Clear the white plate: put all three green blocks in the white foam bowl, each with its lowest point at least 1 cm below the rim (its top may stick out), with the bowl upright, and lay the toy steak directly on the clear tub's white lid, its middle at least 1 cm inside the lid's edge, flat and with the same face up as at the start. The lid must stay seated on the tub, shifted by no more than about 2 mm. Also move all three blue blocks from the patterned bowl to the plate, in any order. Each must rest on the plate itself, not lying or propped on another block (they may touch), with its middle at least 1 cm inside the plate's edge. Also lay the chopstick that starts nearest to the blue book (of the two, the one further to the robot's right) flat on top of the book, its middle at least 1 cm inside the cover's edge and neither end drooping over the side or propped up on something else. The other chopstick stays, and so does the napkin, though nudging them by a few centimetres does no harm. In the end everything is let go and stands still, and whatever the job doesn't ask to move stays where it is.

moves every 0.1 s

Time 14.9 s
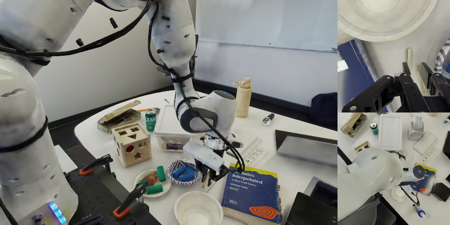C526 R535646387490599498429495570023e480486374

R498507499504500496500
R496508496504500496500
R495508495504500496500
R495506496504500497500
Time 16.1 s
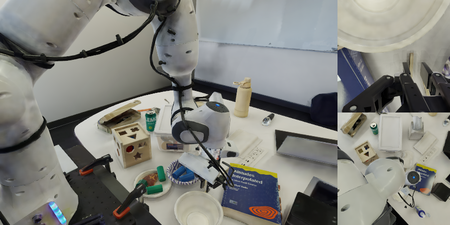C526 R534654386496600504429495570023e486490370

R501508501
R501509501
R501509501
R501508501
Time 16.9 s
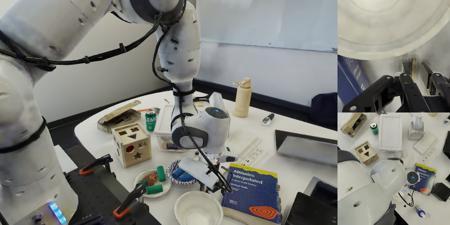C526 R534659386496600503429495570023e488494370

R501508501
R501508501
R500500500
hold
R499499500
hold
R499499500500500500478
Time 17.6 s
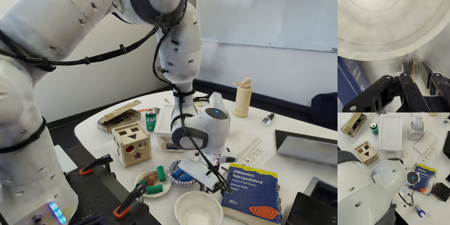C526 R534659386496600504429494570021e489495370

R499499500500500500478
R499499500500500500481
R499499500500500500492
hold
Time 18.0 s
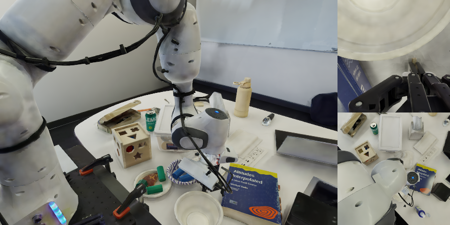C526 R534659387496600504429494570005e488494370

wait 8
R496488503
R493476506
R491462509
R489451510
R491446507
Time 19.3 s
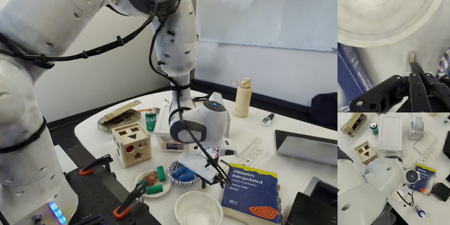C526 R534652389498600505428495569001e485489370

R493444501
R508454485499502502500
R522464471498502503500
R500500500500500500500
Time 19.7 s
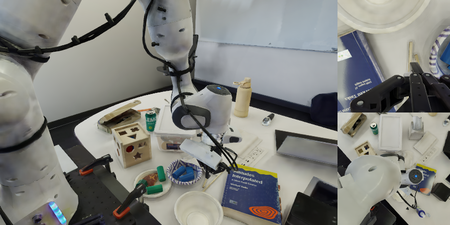C526 R537640387498600505429495570001e479480368

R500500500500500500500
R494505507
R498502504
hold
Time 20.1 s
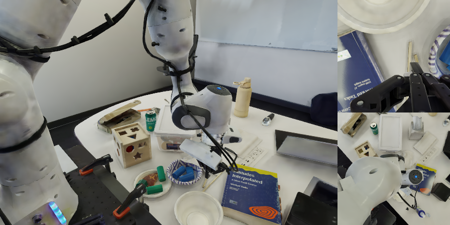C526 R536640388498600506428495569001e480480368

hold
hold
R497508499498501501517
R493516498498501501517
R490522498497501502514
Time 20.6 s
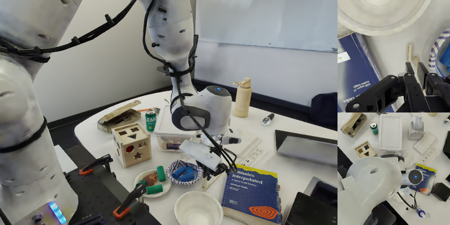C526 R535642388497600505428494569016e480481368

R489525498497501502500
R493519500498501501500
R498512502
R501506503
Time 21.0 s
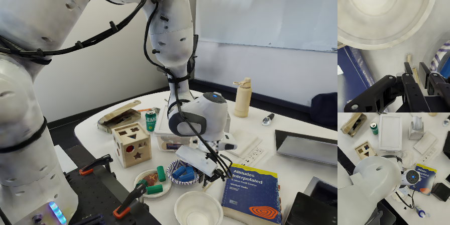C526 R532646387496600503428495569018e482483369

R503503504
R504502504
R503502503
R502503502
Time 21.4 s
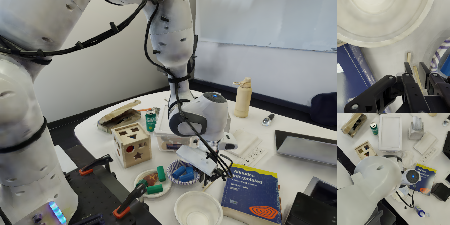C526 R533646387497600504429495570018e482484370

R500503501
R500502500
hold
hold
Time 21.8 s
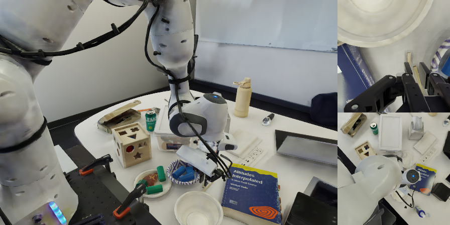C526 R533647388496600503429495570018e482485370

hold
hold
R499502499
R499505499
R499507499
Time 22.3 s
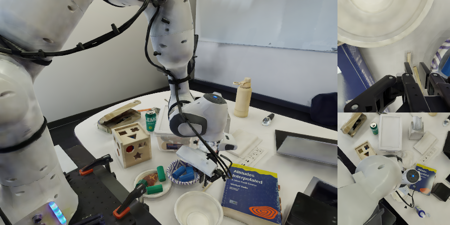C526 R532648388496600503429495570018e482485370

R500509499
R501510500
R501510501
R501511501
